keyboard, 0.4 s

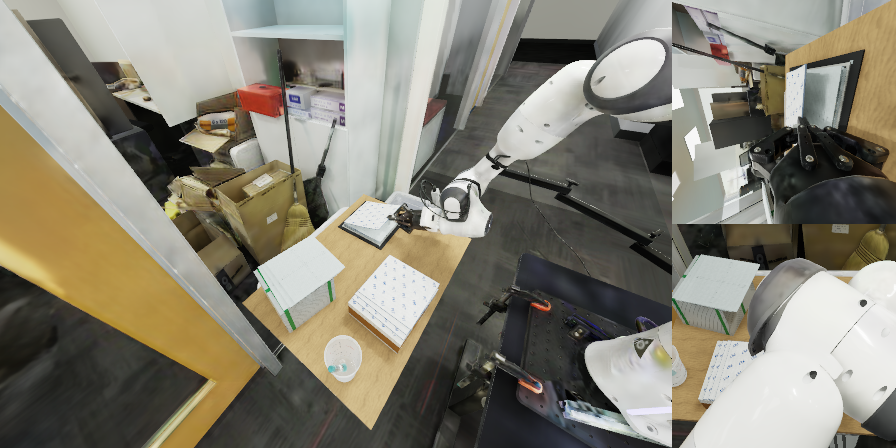R 188 647 682, -69 42 59, 32 91 -27, 3. Camera 753, -4 70 71, 100 5 0

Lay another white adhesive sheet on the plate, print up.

> f1 w1 z38
